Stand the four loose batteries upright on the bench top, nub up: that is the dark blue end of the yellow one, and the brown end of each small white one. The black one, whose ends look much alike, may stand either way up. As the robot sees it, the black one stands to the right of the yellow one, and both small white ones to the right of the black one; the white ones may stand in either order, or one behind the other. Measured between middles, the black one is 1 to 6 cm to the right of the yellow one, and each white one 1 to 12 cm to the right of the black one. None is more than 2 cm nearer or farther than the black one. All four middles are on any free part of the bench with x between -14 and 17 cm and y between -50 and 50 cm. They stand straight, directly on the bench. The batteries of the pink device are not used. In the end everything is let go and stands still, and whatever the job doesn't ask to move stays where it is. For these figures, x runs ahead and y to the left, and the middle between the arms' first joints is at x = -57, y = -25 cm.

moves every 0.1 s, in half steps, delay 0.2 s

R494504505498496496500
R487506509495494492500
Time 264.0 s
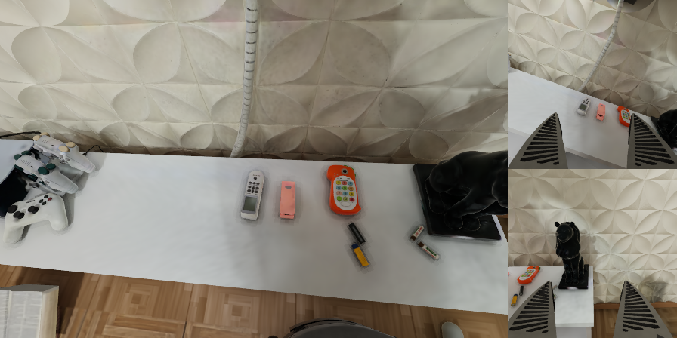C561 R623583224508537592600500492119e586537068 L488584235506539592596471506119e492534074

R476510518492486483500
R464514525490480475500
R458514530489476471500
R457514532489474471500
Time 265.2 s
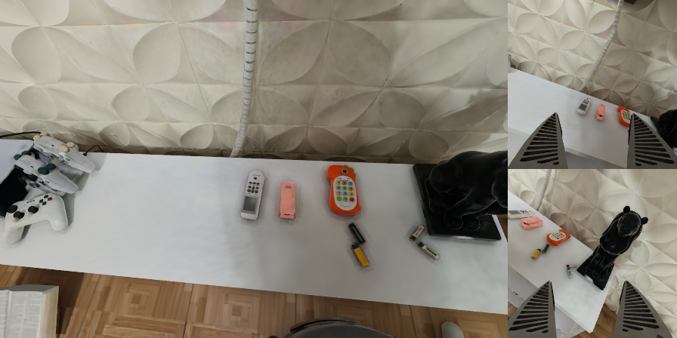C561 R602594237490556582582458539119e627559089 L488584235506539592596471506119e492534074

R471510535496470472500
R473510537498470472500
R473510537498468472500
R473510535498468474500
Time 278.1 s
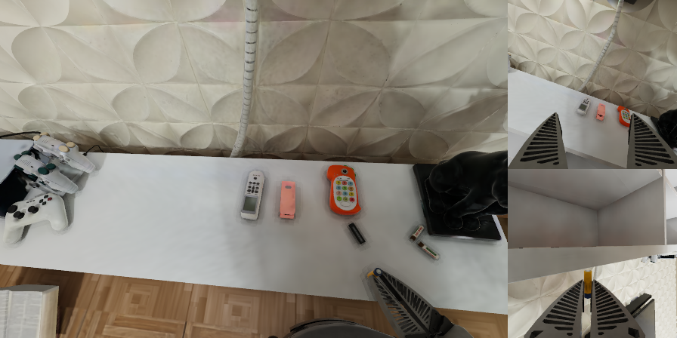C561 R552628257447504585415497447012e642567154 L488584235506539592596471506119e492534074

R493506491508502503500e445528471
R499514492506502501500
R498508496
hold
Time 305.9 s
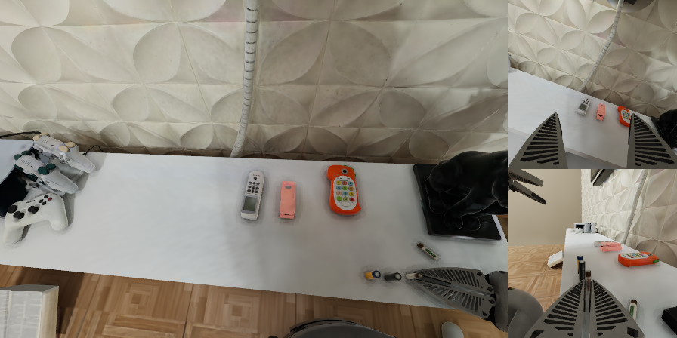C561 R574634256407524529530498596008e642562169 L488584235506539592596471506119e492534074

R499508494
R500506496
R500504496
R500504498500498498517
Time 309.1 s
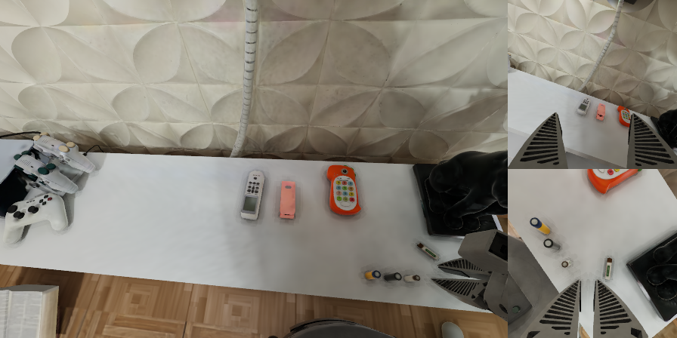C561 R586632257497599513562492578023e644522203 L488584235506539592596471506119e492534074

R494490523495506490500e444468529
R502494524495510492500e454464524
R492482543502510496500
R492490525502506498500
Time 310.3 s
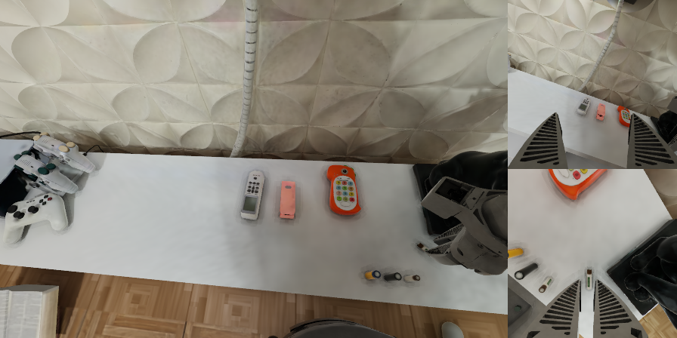C561 R585628269512599504571489569024e618512216 L488584235506539592596471506119e492534074

R494490519
R495494509
hold
hold
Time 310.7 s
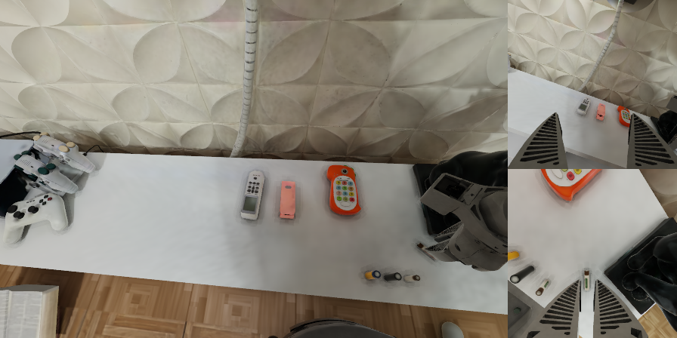C561 R586628270513599503572488568024e616510217 L488584235506539592596471506119e492534074

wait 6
R502504500496500500500
R502508500494500501500
R504512498494498499500
R503516494492498499500
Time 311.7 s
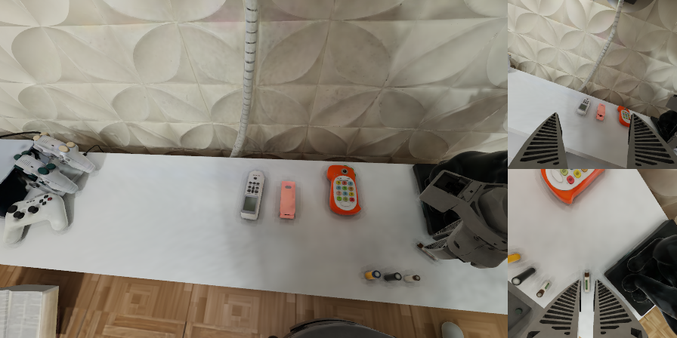C561 R585628271512599502573489568024e614510217 L488584235506539592596471506119e492534074

R503516494492498497500e464504501
R503516494492498497500e464502501
R488508505
R495508507
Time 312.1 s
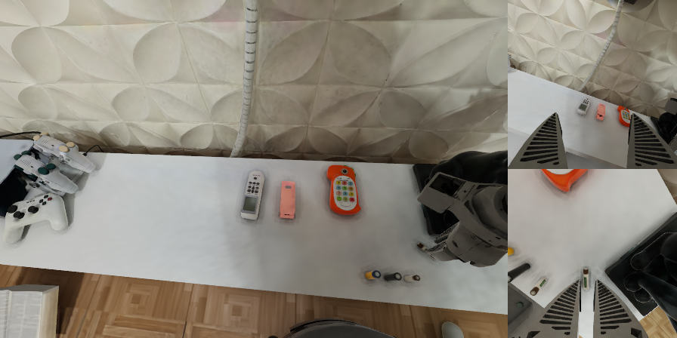C561 R587632269514599496572493569024e609512217 L488584235506539592596471506119e492534074

R500514500
R504518500
R504518498
R502518498
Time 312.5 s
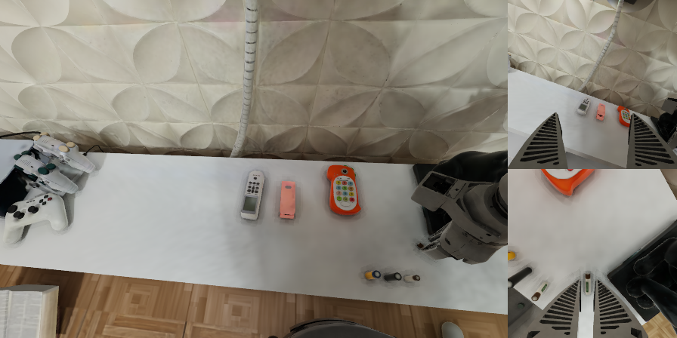C561 R586633270513599496572493569024e606513217 L488584235506539592596471506119e492534074

R504516500e486508497
R502514498
R494508499
R496506498
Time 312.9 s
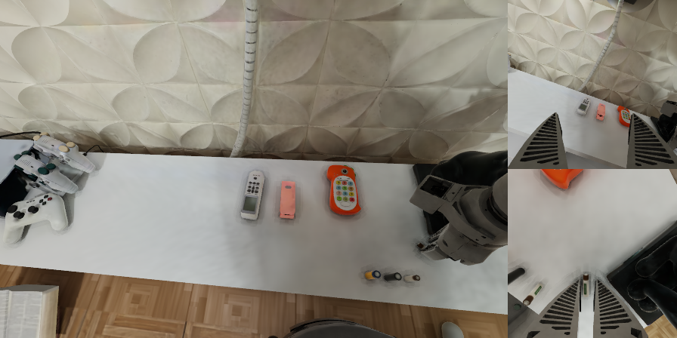C561 R587636270514599496572493569024e605515217 L488584235506539592596471506119e492534074

R498506496498500500492
R500506496498500500492
R504504498
R504504498
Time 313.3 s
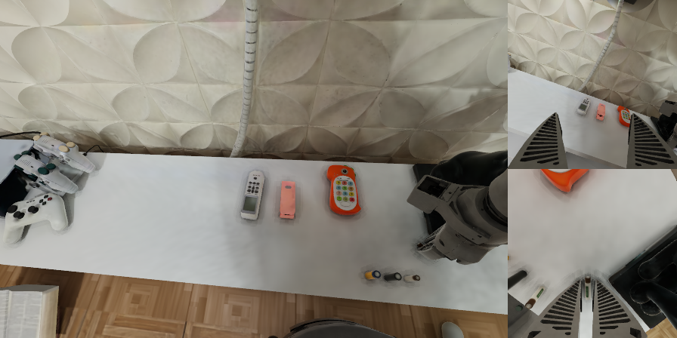C561 R586636270513599496572493569018e604515216 L488584235506539592596471506119e492534074

R504502498
R502502498
R502502498498500500491
R502500498498500500491
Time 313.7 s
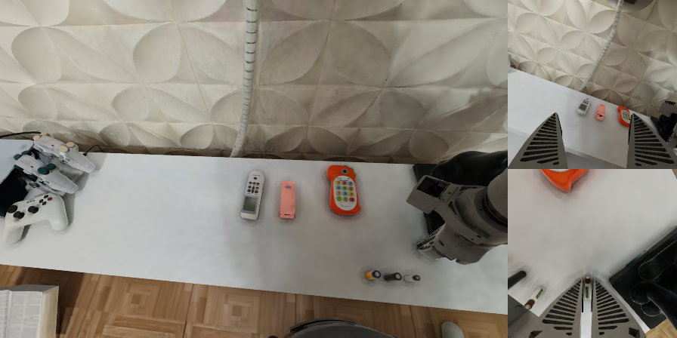C561 R586637270513599496572493569015e604516216 L488584235506539592596471506119e492534074

hold
hold
hold
R500490498504500502500
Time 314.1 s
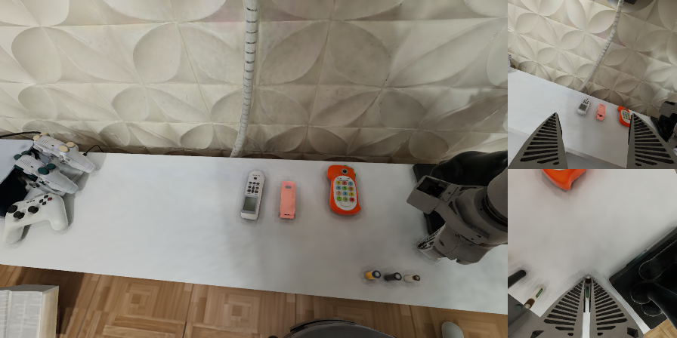C561 R586637270513599495572494569008e604515216 L488584235506539592596471506119e492534074

R498480496506502501500
R496472496515504507500
R494472499521504510500e598428499
R497472494527506514500e617430485
R496474496532506517500
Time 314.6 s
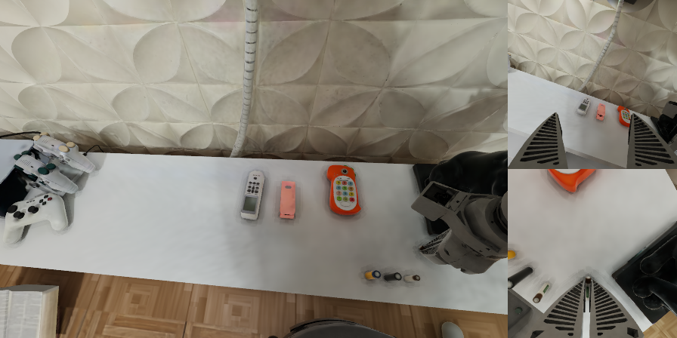C561 R585634268511599502572491568008e614509217 L488584235506539592596471506119e492534074

R491478489532508519500
R491482487534508521500
R490488483534508521500
R491488485532506521500
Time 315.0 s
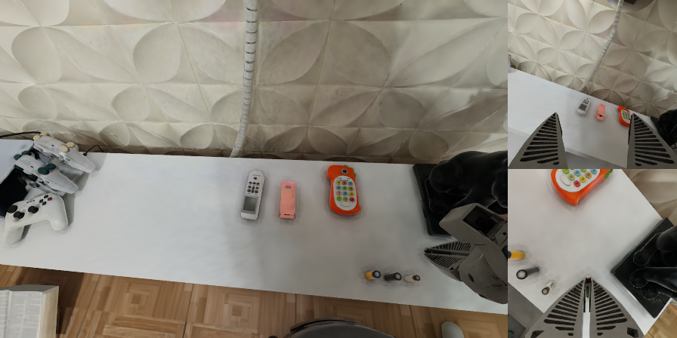C561 R584631265502597523576483563008e636500211 L488584235506539592596471506119e492534074

R490490483532506521500
R492496481532506521500
R492498477530506523500
R492500479528506526500e559558422
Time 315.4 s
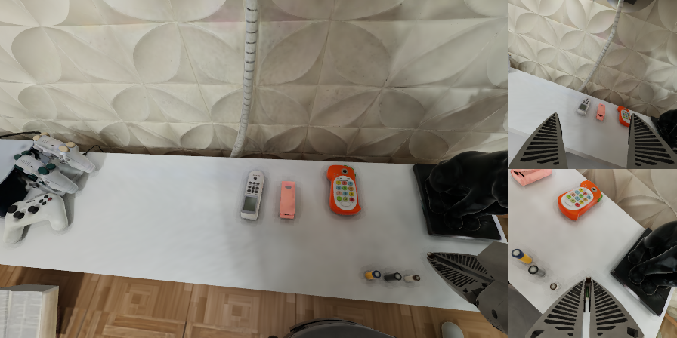C561 R583629263490588547580478557008e654504199 L488584235506539592596471506119e492534074

R496502480526506526500e551560419
R504508476524506526500
R504506480524506526500
R504506482524508526500
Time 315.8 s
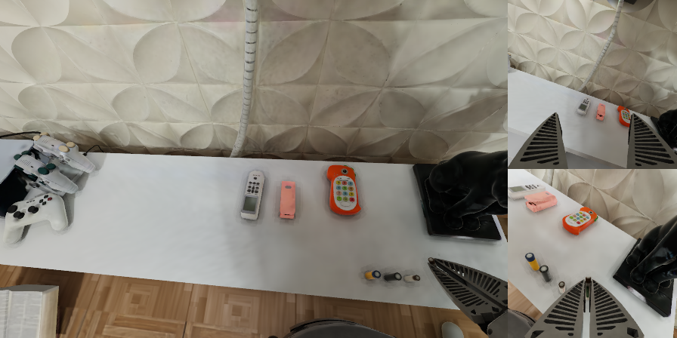C561 R581628260478572565584480551008e664514185 L488584235506539592596471506119e492534074

R507510483525508528500
R508514479525506528500e504572435
R510514479524506526500e496576438
R512518473522504524500
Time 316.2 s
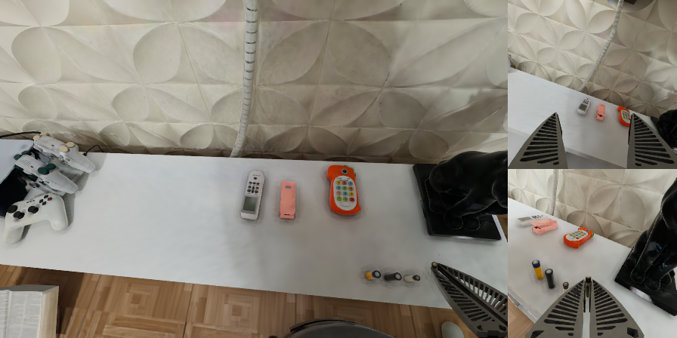C561 R581627259468552579588487545008e667525173 L488584235506539592596471506119e492534074

R508516473524502524500
R502512476526500524500
R498514476513500515500e478560458
R496516478511498513500e478554454
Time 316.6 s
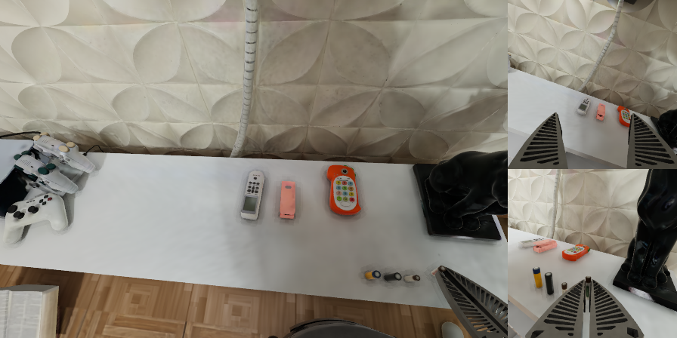C561 R583627257462526589591494540008e664541163 L488584235506539592596471506119e492534074

R502516478515498515500
R498516476511498511500
R492514483507498505500
R495508492507498505500e481532466
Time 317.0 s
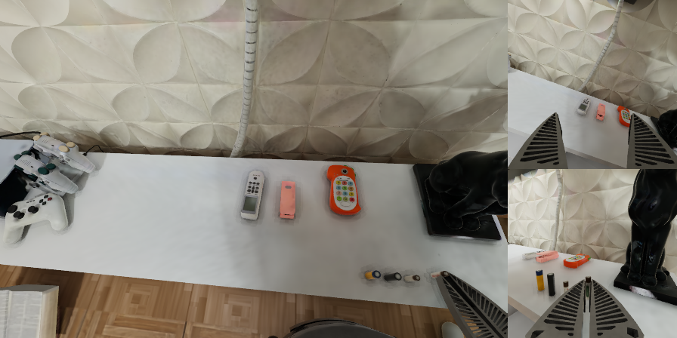C561 R583629255460515591591498541008e659552158 L488584235506539592596471506119e492534074

R495506494e489524463
R500516480
R499506490
hold
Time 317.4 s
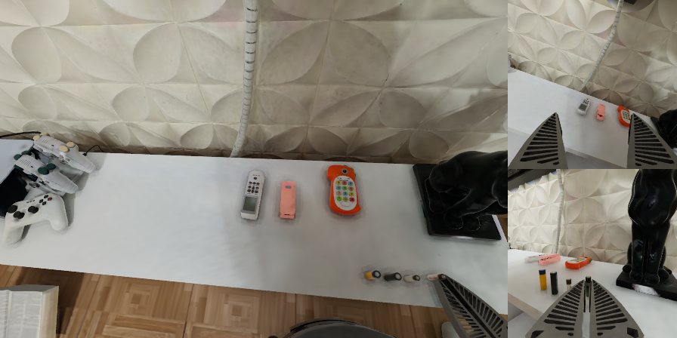C561 R582630254459510591591499541008e655557153 L488584235506539592596471506119e492534074

hold
hold
hold
hold
hold
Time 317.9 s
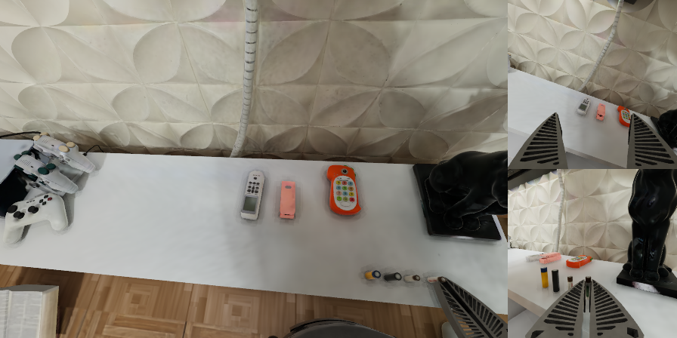C561 R582631253459511591591499541008e655557152 L488584235506539592596471506119e492534074

R500504500
R500508500498500498500
R500508500
R502510502
R504508504496502500500e501502486
R502506504e503502484
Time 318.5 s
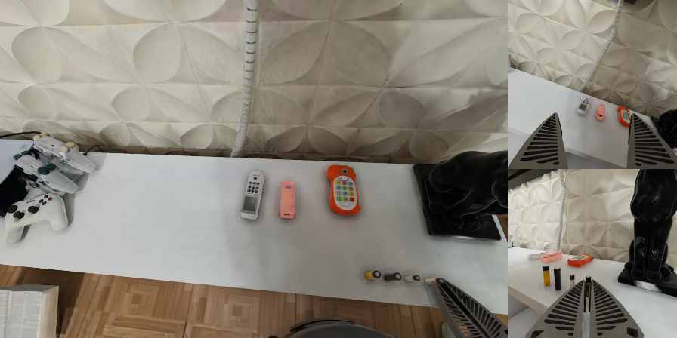C561 R582632253459511590591499542008e655557152 L488584235506539592596471506119e492534074

R508514495
R506510497
R506506501
R506504501
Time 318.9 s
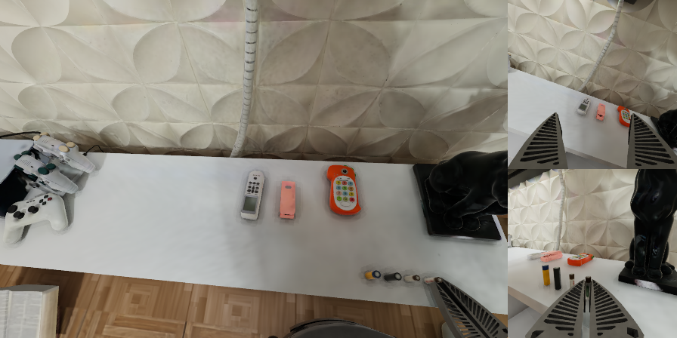C561 R582632253458512590591500542008e655558150 L488584235506539592596471506119e492534074

R504502502
R502502502
R504502502500500498519
R502500502500500498519
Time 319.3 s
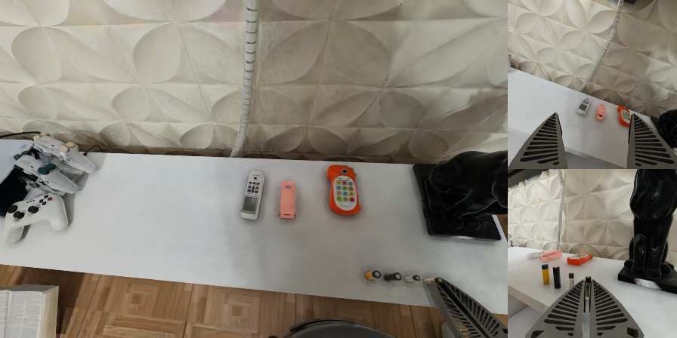C561 R582633253459512590591500542008e655558150 L488584235506539592596471506119e492534074

R500500502500500500512
hold
hold
hold
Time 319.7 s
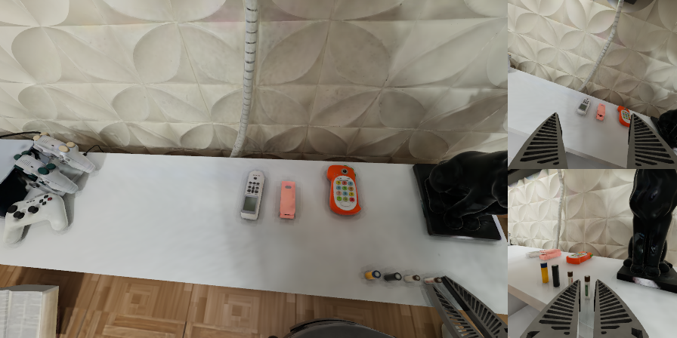C561 R582633253459513590591499541026e655558150 L488584235506539592596471506119e492534074

hold
R503494492
R507492483
R513478469
R518468456
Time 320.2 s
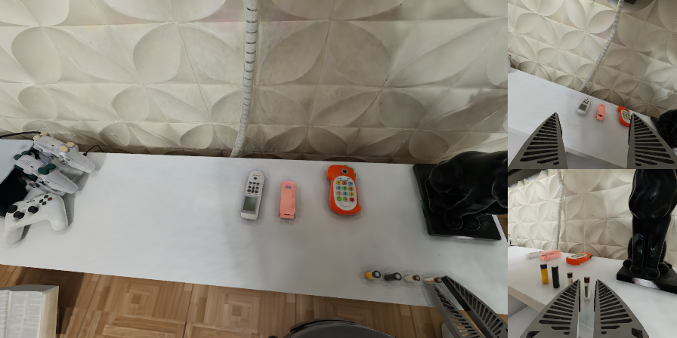C561 R583632253459513590591500541026e656557150 L488584235506539592596471506119e492534074

R521464462e534466459
R518460472e532466457
R509480471
R505488484
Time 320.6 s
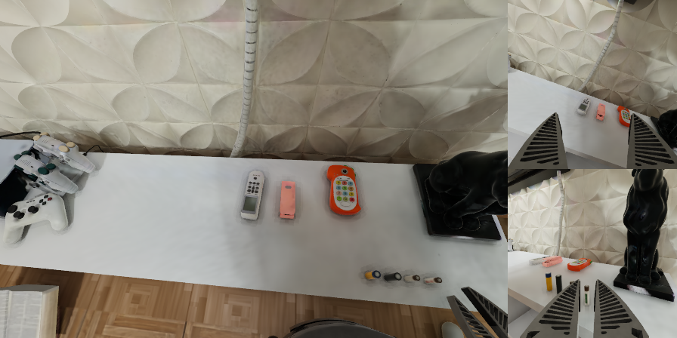C561 R586623246459512591591500541026e662551145 L488584235506539592596471506119e492534074

R501494494
hold
hold
hold
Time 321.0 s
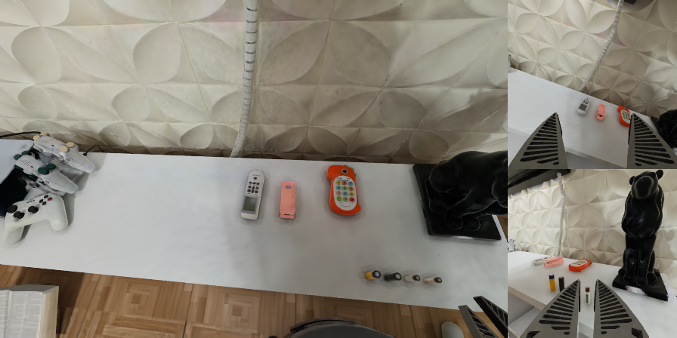C561 R587622244459513590591500541026e664548142 L488584235506539592596471506119e492534074

hold
hold
hold
hold
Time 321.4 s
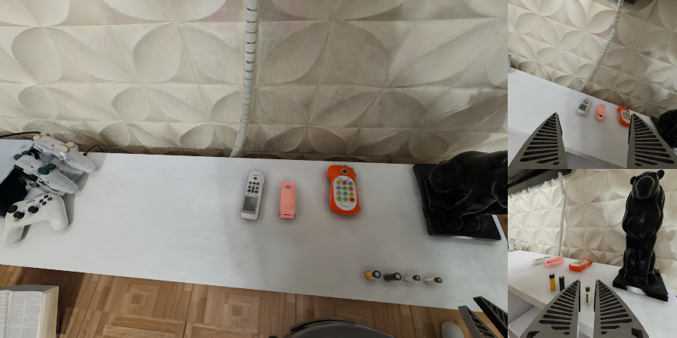C561 R586622244459513590591500541026e664548142 L488584235506539592596471506119e492534074

hold
hold
hold
hold
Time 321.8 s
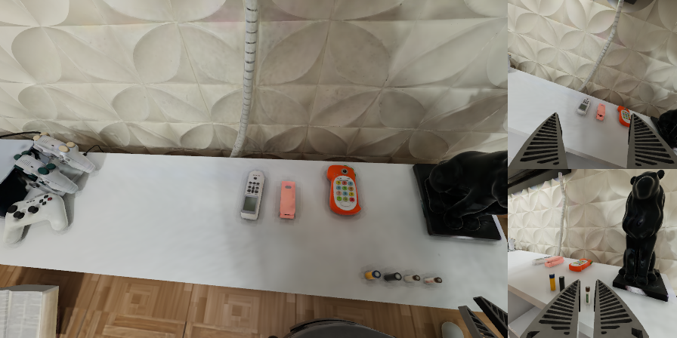C561 R586622244459513590591500541026e664548142 L488584235506539592596471506119e492534074

hold
hold
hold
hold
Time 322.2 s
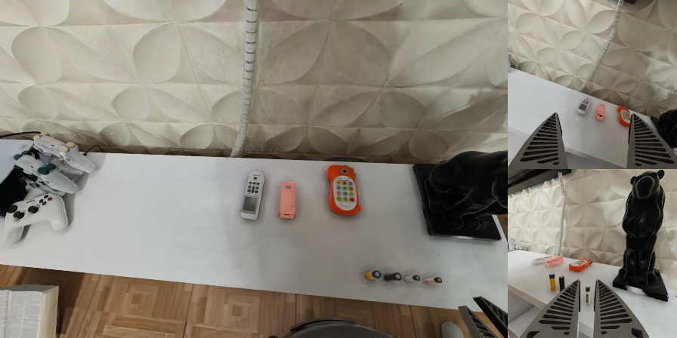C561 R586622244459513590591500541026e664548142 L488584235506539592596471506119e492534074

hold
hold
hold
hold
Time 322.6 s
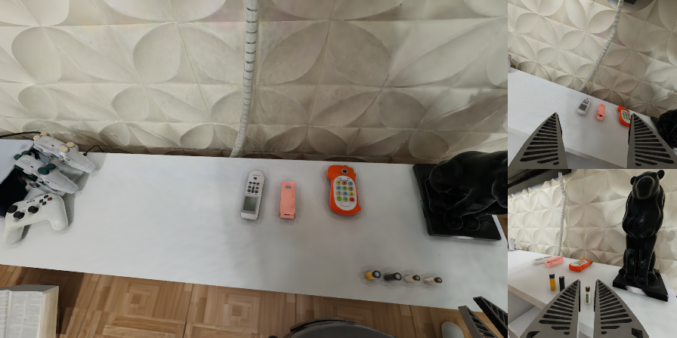C561 R586622244459513590591500541026e664548142 L488584235506539592596471506119e492534074

done
